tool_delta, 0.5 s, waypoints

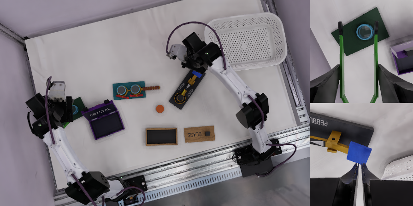R 184 1222 258, -16 99 6, 34 0 94, 0. L -370 1177 67, -6 92 38, 100 7 -1, 57. Camera 1322, 0 100 9, 100 0 0

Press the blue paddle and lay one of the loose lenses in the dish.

L463504518491499506496
